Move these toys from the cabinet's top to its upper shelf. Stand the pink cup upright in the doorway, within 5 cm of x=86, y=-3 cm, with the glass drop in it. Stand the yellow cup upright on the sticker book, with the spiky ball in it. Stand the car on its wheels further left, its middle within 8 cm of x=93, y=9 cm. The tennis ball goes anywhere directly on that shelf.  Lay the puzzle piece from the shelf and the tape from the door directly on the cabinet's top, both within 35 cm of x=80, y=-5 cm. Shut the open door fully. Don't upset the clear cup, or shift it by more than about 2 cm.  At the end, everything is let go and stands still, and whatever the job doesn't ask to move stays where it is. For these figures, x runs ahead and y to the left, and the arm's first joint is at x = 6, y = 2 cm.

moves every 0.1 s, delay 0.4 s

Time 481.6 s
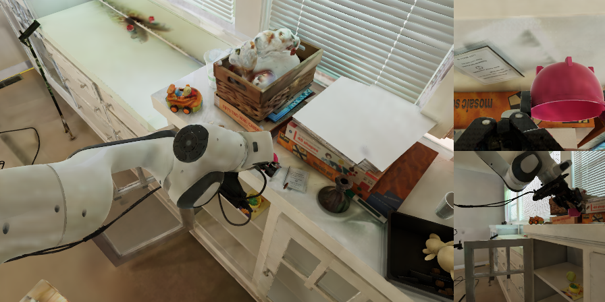C550 R528659378552572547434500575056e411584276

R472500492496497504490
R469500491496497505490
R461502488495497507490
R456504487494496508490
R451508487493496508490
R460506489494497507490
R462514492495497506490
R465521495495496506490
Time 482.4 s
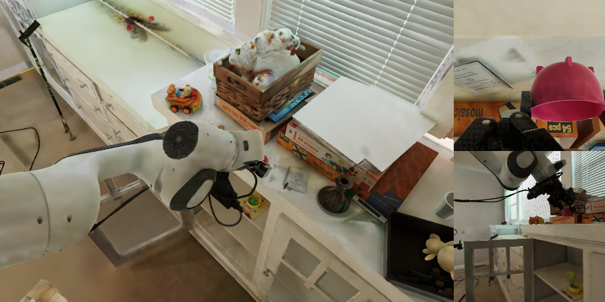C550 R518660376547576544431501572056e408582271

R463529497495496505490
R471524498496497504490
R477528502497497503490
R482532505499497502490
R484538508499497501490
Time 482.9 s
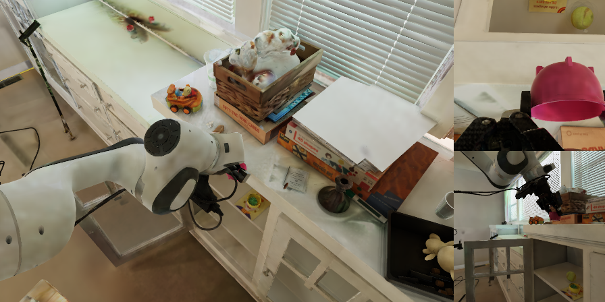C550 R504666373539582541427500569056e405581264

R490532509
R493536512501498500490
R496539515501498499490
R495544517502498499490
R498537515
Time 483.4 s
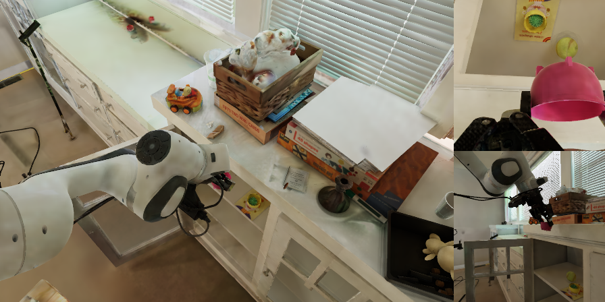C550 R495678373535585539425500566056e405581266

R498539515501497499490
R499539515501497499490
R498543516501496499490
R500536514500497498490
R501539514500497498490
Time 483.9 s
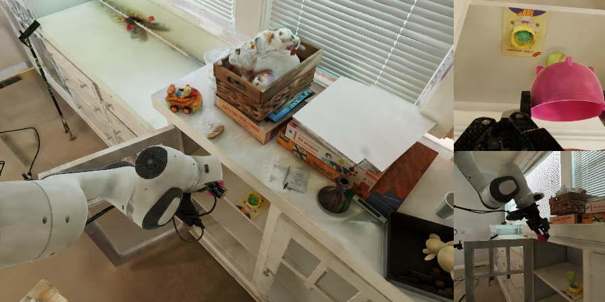C550 R490692377534585541423499564056e407583274

R502541513500497498490
R502546514500497498490
R505539512500498498490
R508541515501498497490
R510542519502498497490
